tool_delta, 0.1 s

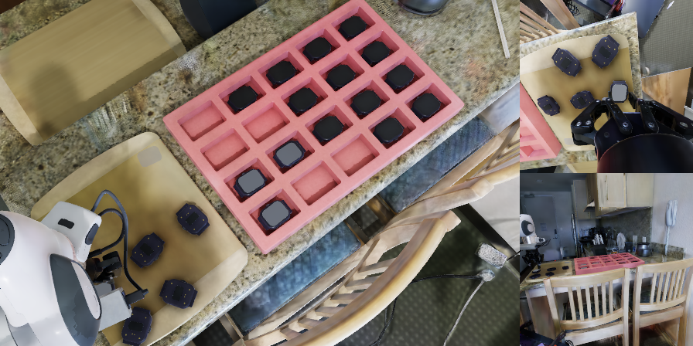R -279 796 98, -1 100 0, -92 0 -40, 44. Camera 848, 0 94 35, 100 0 0

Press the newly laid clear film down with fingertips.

R500500497500501500499
